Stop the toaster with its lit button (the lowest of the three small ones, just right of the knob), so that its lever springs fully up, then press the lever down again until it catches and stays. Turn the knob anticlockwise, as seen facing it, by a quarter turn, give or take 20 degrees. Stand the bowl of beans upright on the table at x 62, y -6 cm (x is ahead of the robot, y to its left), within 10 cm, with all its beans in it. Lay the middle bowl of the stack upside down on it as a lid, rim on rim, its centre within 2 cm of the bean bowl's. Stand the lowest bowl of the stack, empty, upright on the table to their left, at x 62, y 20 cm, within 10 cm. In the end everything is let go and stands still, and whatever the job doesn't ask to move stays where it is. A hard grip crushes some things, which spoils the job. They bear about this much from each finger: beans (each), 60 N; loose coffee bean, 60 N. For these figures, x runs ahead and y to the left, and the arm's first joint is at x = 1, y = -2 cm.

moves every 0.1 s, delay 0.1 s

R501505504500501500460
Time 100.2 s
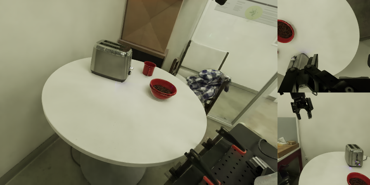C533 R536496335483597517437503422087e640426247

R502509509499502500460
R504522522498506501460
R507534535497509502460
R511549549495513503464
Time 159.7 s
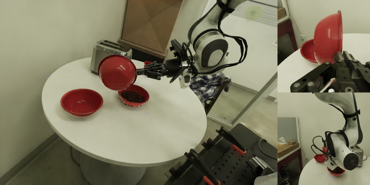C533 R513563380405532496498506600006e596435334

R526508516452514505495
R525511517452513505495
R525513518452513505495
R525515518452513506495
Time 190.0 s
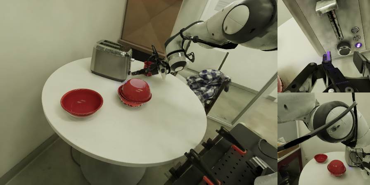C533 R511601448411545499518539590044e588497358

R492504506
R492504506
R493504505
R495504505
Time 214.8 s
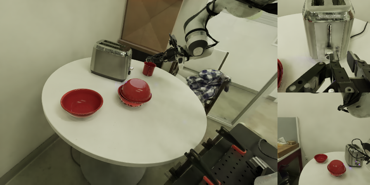C533 R530573450414548520523501597031e599460353

R512492482501495500540
R511492483500495501540
R510493483500495501537
R510493483501495501528
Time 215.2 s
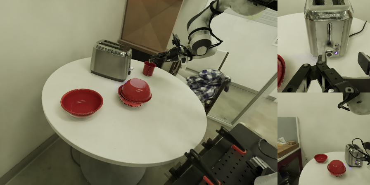C533 R533571449414548520524501597069e601458352

R508494484501495501518
R505495485501495501509
R503496486501495501500
R502497486501495500500
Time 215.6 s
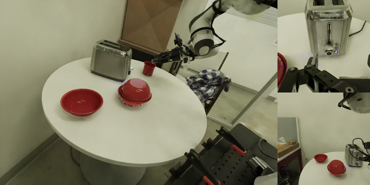C533 R535571449414547520524501597087e602457351

R501497486501495500500
R501497486501495500500
R502497489500496501500
R502497493
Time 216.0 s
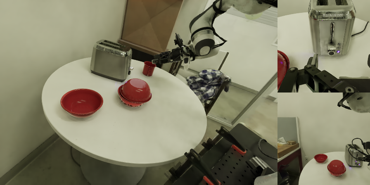C533 R535570446414547518520500598087e602456351

R502499497
hold
hold
hold
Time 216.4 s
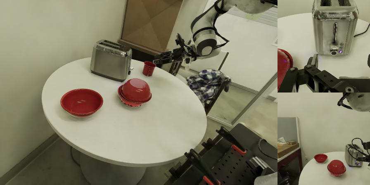C533 R536570445413547517519501598087e602456351

hold
hold
hold
hold
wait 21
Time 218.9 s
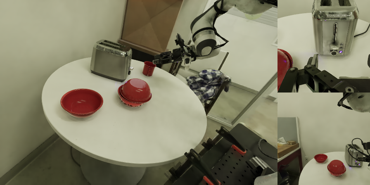C533 R535570445413547517519501598087e602456351

hold
hold
hold
hold
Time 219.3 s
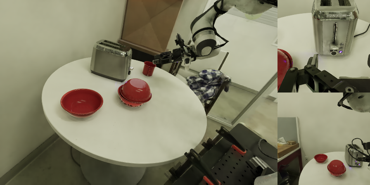C533 R535570445413547517519501598087e602456351

done
